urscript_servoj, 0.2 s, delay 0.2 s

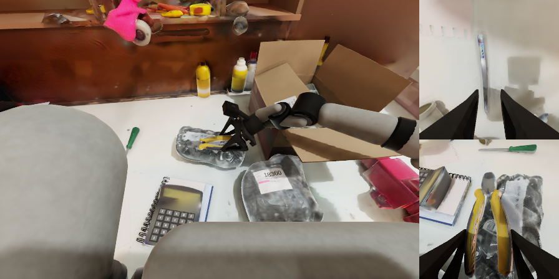R joints -42 52 -53 -119 29 24 -47, 442 17 117, -4 77 -64, 100 5 -1, 61. L joints -33 99 -52 -95 -57 -52 -21, 293 503 34, -2 0 -100, -55 83 1, 31. Torso joints 702. Base. Camera 63 60 517, 70 0 -72, 0 -100 0
servoj([-0.7261, 0.9094, -0.9197, -2.0739, 0.5035, 0.4170, -0.8142]) # right
rq_move(83) # right
servoj([-0.5736, 1.7287, -0.9024, -1.6518, -0.9939, -0.9071, -0.3673]) # left
rq_move(167) # left
set_torso([0.702])
set_base([0.000, 0.000, 0.0000])

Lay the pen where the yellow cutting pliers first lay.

rq_move(171) # right
servoj([-0.5405, 1.6961, -0.8993, -1.6291, -1.0196, -0.8744, -0.3526]) # left
rq_move(255) # left
set_base([0.000, 0.000, 0.0003])
